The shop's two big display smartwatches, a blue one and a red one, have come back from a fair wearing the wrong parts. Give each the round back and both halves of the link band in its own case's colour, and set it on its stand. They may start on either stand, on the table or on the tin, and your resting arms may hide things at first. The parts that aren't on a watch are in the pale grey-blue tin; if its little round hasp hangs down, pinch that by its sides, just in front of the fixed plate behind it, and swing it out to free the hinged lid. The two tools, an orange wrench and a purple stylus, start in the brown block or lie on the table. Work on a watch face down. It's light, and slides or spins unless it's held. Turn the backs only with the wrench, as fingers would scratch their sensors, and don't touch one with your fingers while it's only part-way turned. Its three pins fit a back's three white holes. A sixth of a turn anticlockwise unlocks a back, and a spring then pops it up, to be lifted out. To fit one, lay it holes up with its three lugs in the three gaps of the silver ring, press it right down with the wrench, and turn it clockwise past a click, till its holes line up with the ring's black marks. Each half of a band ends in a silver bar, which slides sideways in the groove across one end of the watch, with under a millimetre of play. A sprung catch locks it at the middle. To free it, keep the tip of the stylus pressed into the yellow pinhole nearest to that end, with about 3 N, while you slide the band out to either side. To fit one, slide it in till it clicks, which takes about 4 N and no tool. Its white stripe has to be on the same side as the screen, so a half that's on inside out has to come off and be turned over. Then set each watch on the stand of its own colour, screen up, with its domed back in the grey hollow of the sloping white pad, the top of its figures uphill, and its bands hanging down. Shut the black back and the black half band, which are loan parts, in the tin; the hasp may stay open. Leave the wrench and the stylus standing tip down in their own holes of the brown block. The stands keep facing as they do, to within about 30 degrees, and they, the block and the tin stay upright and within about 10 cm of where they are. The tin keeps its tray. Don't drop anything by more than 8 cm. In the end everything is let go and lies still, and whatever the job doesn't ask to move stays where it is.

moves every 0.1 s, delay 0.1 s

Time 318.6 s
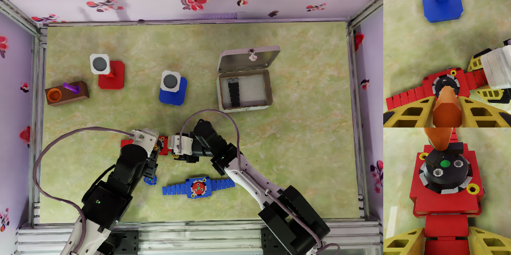C585 R486715249419559503505503600035 L473682250520583553595498468017

R500499502 L498484496506499497490
L498487497506499497490
R500499502 L498489498505499498490
L499491498504499498490
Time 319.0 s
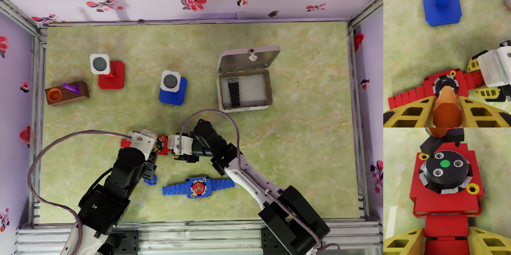C585 R486715249419559503505502600035 L473680250520581554595498468017

L499490499505499498490
L499489499505499498490
L499490500504499498490
L501492502504499498490
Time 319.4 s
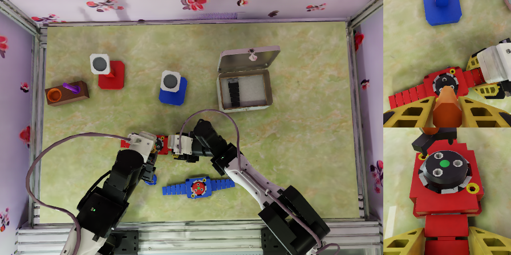C585 R486715250419559504506502600035 L472679249521580555595498468017

L501496502
L501498502
L501497503
L501496504
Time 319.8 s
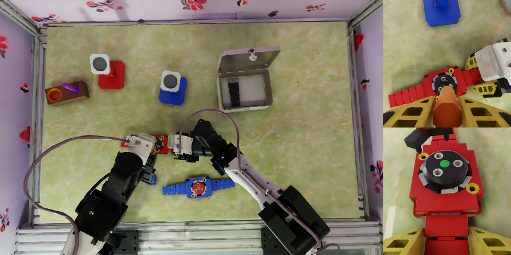C585 R486715250419559504506502600035 L473678248522580556595497468017

L501497504
L500498503
L500499502
hold
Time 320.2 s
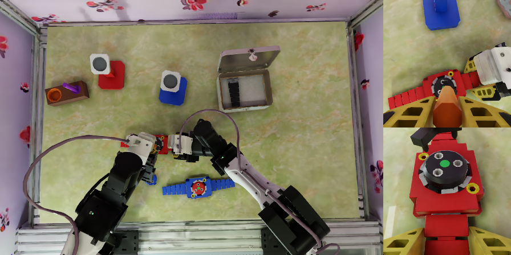C585 R486715250419559504506502600035 L473677249522579558595497468017

hold
hold
hold
R500500499500499500520
R500500499500499500520
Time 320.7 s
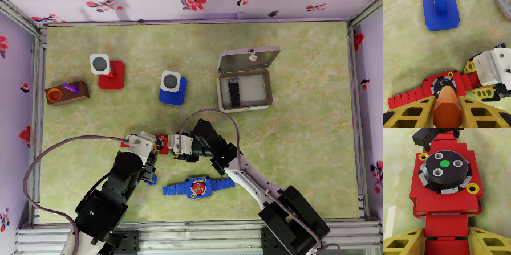C585 R486714250419559504506502600037 L473677249522578558595497468017

R501500499499500500515
R502503496
R503504496
R503504496
R503504496 L484500500500495500490
R503504496 L469501500500490500490
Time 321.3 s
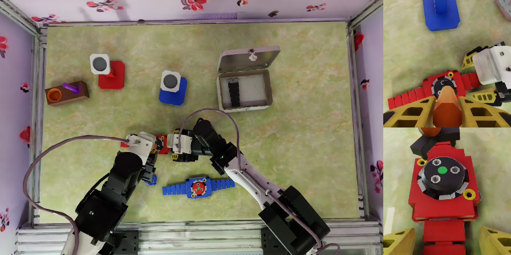C585 R485713250419558504506501600054 L473677249522579558595497468017

R503504496 L457501500501486500490
R503504496 L464499501501488500490
R505496498500500500500 L465500500500488500490
R507487501502501501500 L463501500500487500490
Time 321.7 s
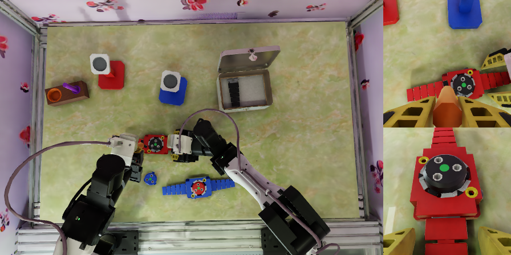C585 R486714250419558504506502600054 L462677249515577562598497479017

R508479503503502502500 L458502499499485500490
R508473505504502503500 L455502498499484500490
R508473505504502503500 L455502498499485500490
R507477503504502502500 L455504496499485500490
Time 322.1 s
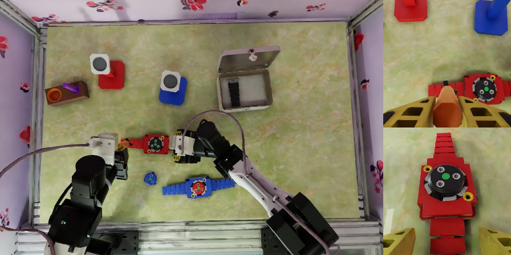C585 R487708250417556506507499600054 L449676250506576565600497495017

R505479500503501502500 L455504496498485500490
R502478499503501502500 L456503497499486500490
R501479499503502501500 L458502498499486500490
R500488501500507496500 L473503497499492500490
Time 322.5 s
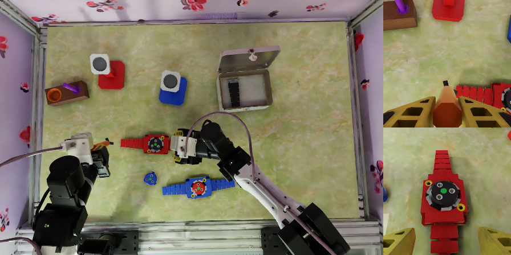C585 R488700250415552509507494600054 L434676249494575565599497513017

R499498503496512491500 L488503497499497500490
R495505503492517485500 L498503497
R490503504490520482500 L500501498
R487495507491522481500
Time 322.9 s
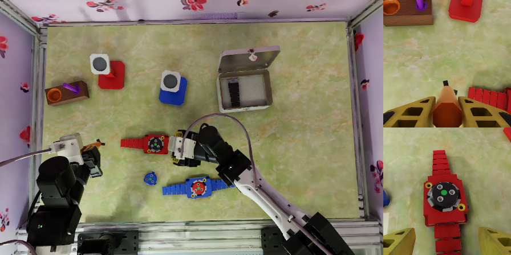C585 R487698249420559513514497599054 L429677248490576564598497519017

R488494509491524480500
R492499507490525478500
R495506506488526477500
R497516503487526475500
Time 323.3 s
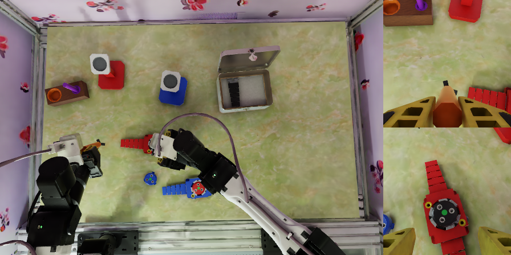C585 R479689250431569522531500595054 L429677248490576565598497519017

R500525501485526473500
R500535502486522474500
R499537505489517477500
R500538506491513479500
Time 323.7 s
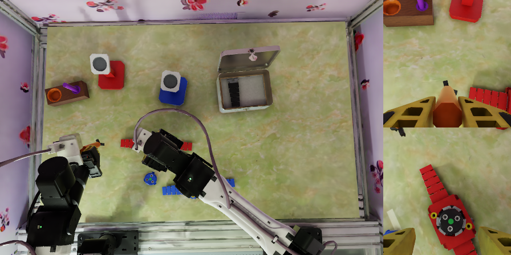C585 R472687250447581525547504588054 L429677248489576564598497519017

R505535504494509483500
R507534502495507485500
R508532501497505487500
R504530503498504489500
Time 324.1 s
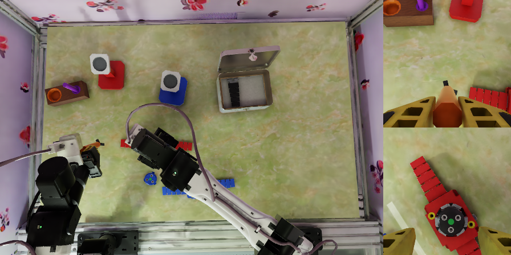C585 R471692251457587523553504585054 L429677248489576564598497519017

R503531503499503490500
R503530502499503491500
R502529503499502491500
R501528503499502492500
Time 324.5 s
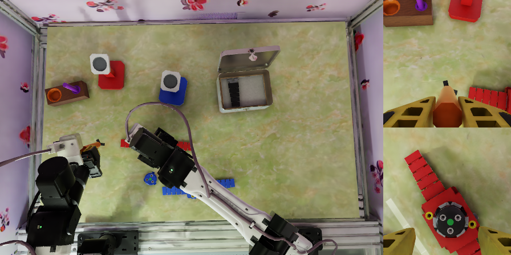C585 R471696251460589522554504584054 L429677248490576565598497519017

R501525504500502492500
R503523503500502492500
R503521503500502493500
R503519502501502493500
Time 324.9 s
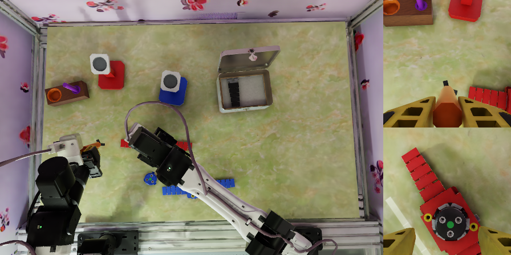C585 R471697251461590521554504584054 L429677248490576564598497519017

R503520502501502493500
R503520502501502493500
R504518502500502494500
R504512501500502496500
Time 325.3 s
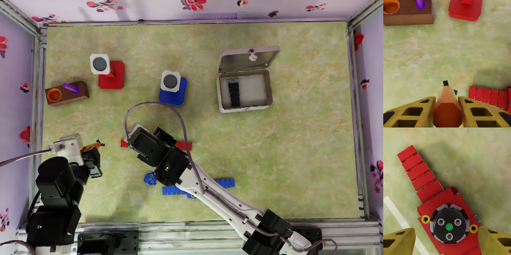C585 R471700251464591522554502584054 L429677248490576564598497519017

R503504502
R500498502
R499497501
R499497500
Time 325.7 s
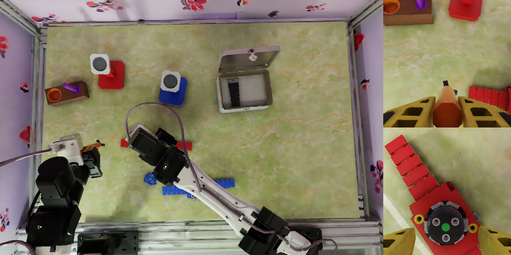C585 R472703252468592522556500583054 L429677248490576564598497519017

R499498500
hold
R499498500
hold
R499498500
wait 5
R499504499499500500500
R499509499499500499500
R499509499
R499513499498500498500
R499516498498500498500
R499517498498500498500
R500519497498500497500
R500520497497500497500
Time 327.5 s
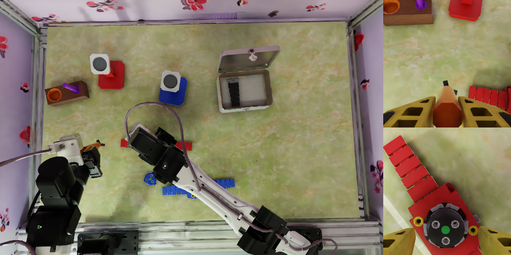C585 R472704252468592522556500583054 L429677248490576564598497519017

R500522498497500497500
R500521498498500497500
R500516499498500498500
R500512499
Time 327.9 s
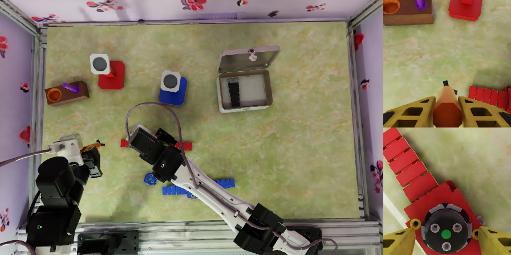C585 R472707251470593521556500583054 L429677248490576564598497519017

R500510499
R500510499
R500510499
R500510499
R500509499
R499507499
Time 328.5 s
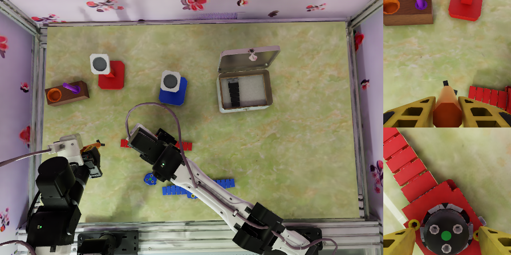C585 R472709251470593520556500583054 L429677248490576564598497519017

R499503500
hold
hold
R499500501500500500473
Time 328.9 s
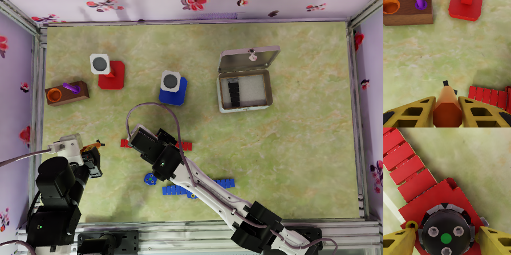C585 R472710251471594520556500583054 L429677248490576564598497519017

R499500500500500500473
R499501500500500500486
R500500500500499500486
R500500500500499500486
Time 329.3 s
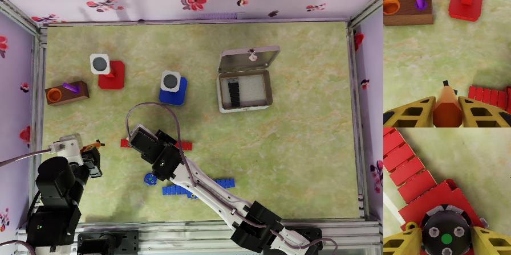C585 R472710251471594520556500583042 L429677248490576564598497519017

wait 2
R500498500
R500494500501500501490
R500488500
R500482500502500503490
R500474500503500504490
R500466500504499505490
R500466500504499505490
R500467500504500505490
R500467500504500505490
R500467500504500505490
R500468500504500505490
R500468500504500505490
R499470500503500504490
R498476501503500504490
R499487500
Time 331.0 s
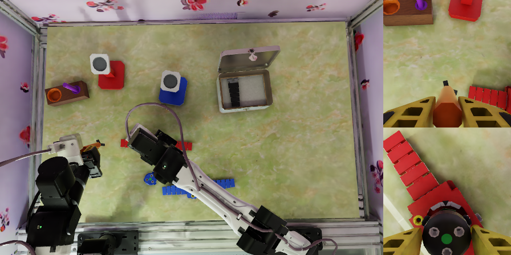C585 R472704251468592522556500583042 L429677248490576564598497519017

R500497500
R501503500
R501505499
R501505499
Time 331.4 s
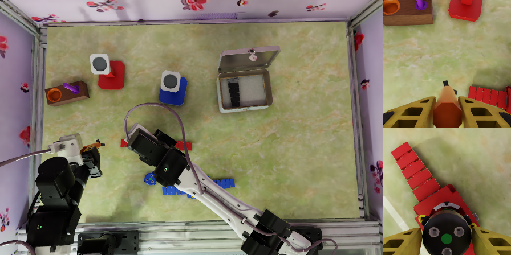C585 R471700251466591523556500583042 L429677248490576564598497519017

R501504500
R500503500
R500502500
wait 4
R512499509500504500490
R524496518500507500490
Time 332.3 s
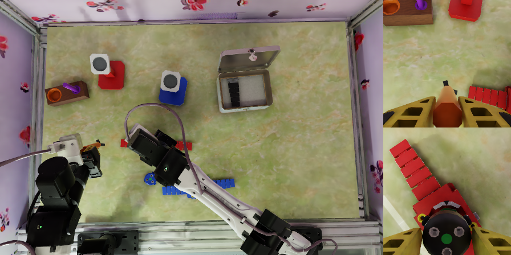C585 R472701251466591523556500583042 L429677248490576564598497519017

R534491527500511500490
R529484528501511502490
R532479529503512503490
R535481524503512503490
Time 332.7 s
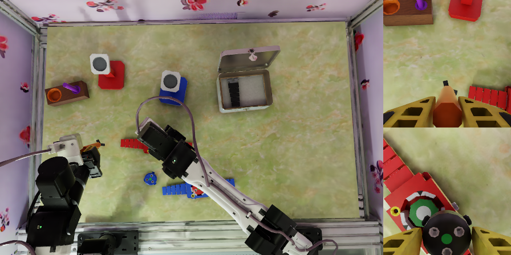C585 R479703256470592524562500578042 L429677248490576564598497519017

R540484522503513502490
R542484526503515502490
R544484530504516502490
R544484530504516502490
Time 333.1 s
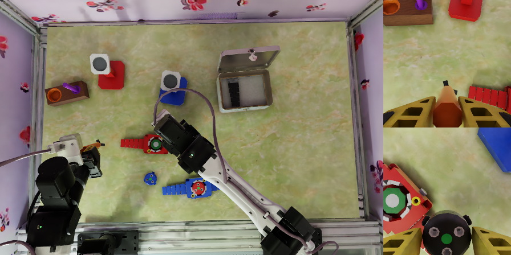C585 R491700261472592527570501571042 L429677248490576564598497519017

R544485529504515502490
R544485528504515502490
R543485527504515502490
R544485527504515501490
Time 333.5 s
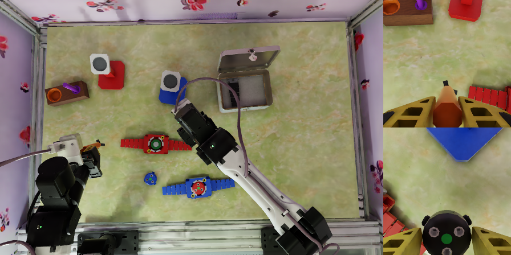C585 R504699268474591532579501561042 L429677248490576564598497519017

R544485527504515501490
R543486526504515501490
R545486526503515501490
R545486526503515500490
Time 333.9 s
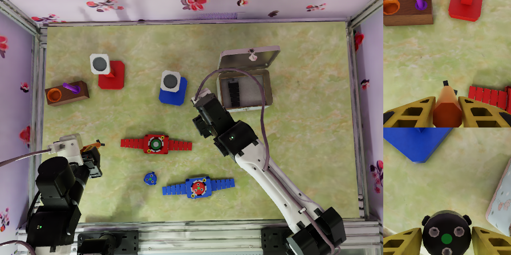C585 R516696276478591536587501550042 L429677248490576564598497519017

R545486525503515500490
R546487524503515500490
R547486523503515500490
R547486522503515500490
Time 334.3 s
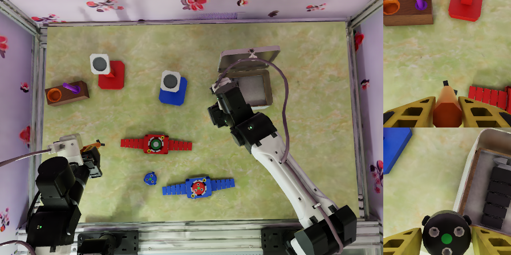C585 R528695283482590540593502538042 L429677248490576564598497519017

R547486522503515500490
R544486521502514500490
R539486519502513500490
R533485518503511499490
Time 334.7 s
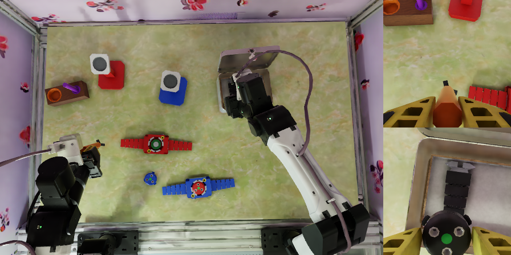C585 R541694289487590542597502525042 L429677248490576564598497519017

R527487516502510499490
R523491514501508499490
R521496511499507498490
R520500509498507498490
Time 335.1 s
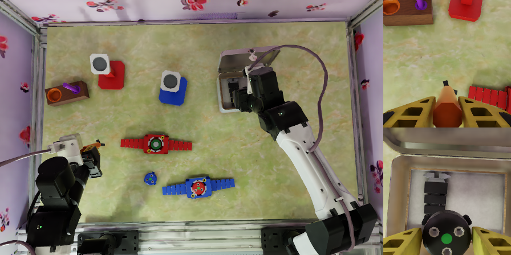C585 R546691293489588545598503519042 L429677248490576564598497519017

R518504508497506498490
R518508507497506497490
R518511507496506497490
R518513507495506497490
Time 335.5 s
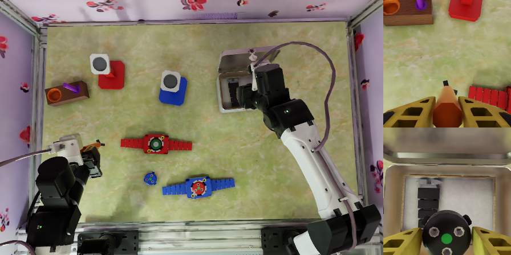C585 R549689295490588547599503516042 L429677248490576564598497519017

R516513506495505497490
R514512504496505497490
R512512502496504497490
R511511502496504497490
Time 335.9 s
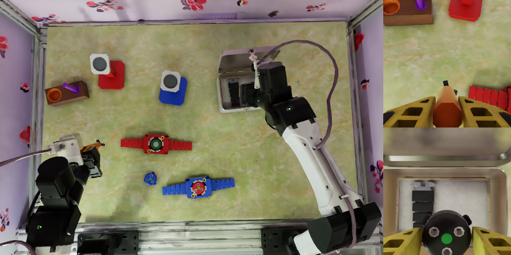C585 R551690296491588546599503514042 L429677248490576564598497519017

R511512502496504497490
R511511502496504497490
R510510502496503497490
R507507501497502498490
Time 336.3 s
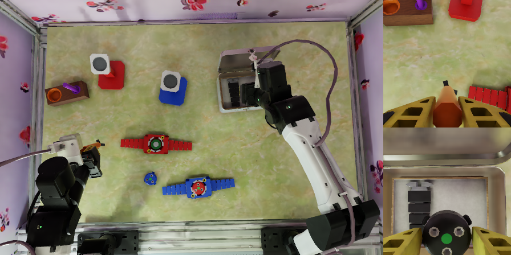C585 R552692297493589545599502512042 L429677248490576564598497519017

R503502500
hold
hold
hold
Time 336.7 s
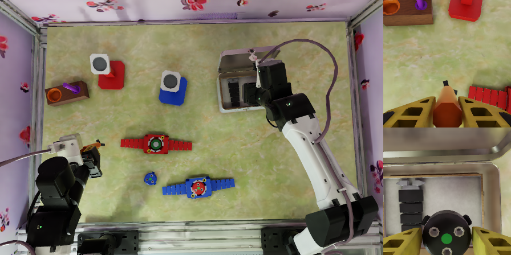C585 R554693297495590543599501510042 L429677248490576564598497519017

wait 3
R499505500
R500510500499500500490
R500516500497500499490
R500522500496500499490
R500524500496500499490
R500521500497500499490
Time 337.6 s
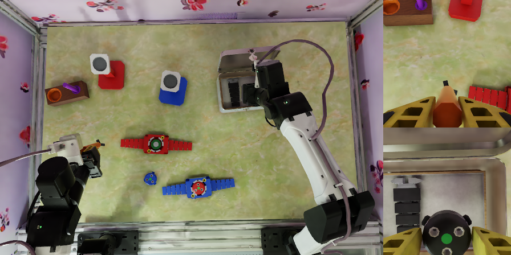C585 R554697297496592540599500510042 L429677248490576564598497519017

R500517501497500499490
R499516501
R499514502
R499511502499500500490
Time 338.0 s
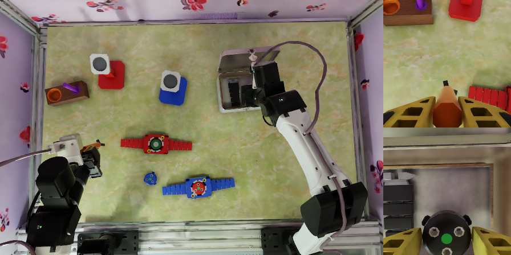C585 R554703296497593536599499510042 L429677248490576564598497519017

R499510502499500500490
R499511502
R499511502499500500490
R499510502
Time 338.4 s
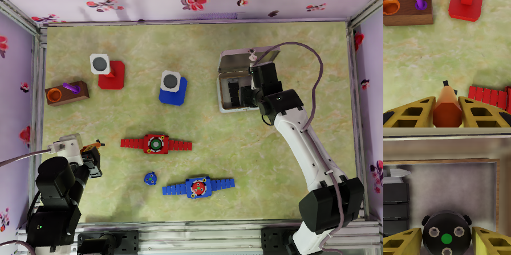C585 R554706296498594534599499510042 L429677248490576564598497519017

R499507503
R499504503
R499502504
R498502504
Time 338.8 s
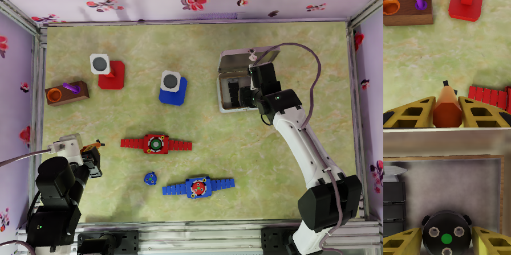C585 R554707296498594533599499510042 L429677248490576564598497519017

R499502504
R499502504
R499501503
R499501503
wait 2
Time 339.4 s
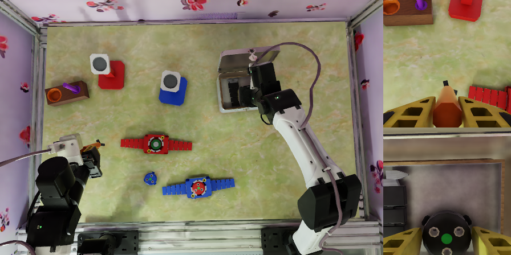C585 R554707297498594534599499510042 L429677248490576564598497519017

hold
R500501498
R500501498
R500501498
R500501498
R500501498
R500501498
R500501498499500500514
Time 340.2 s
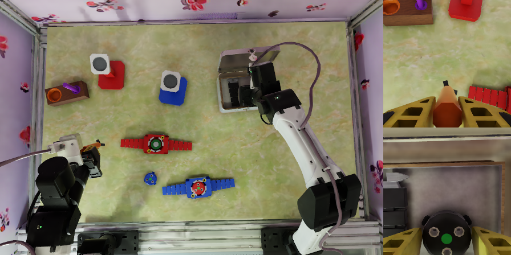C585 R554707297497594535599499510042 L429677248490576564598497519017

R500501498499500500506
R500501498
R500501498
R500501498
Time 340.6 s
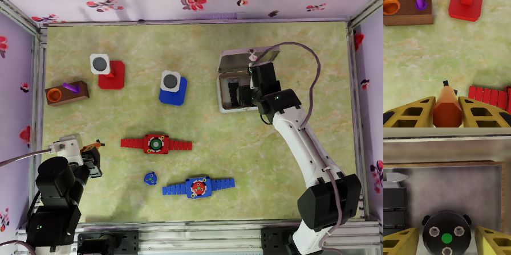C585 R554707297497594535599499510048 L429677248490576564598497519017

R500501498
R500501498
R500501498
R500501498
R500491499501499500500
R500482499503499501500
R500472499505499501500
R500463499507499502500
R500453500509499502500
R500444501511499503500
R500451501510499503500
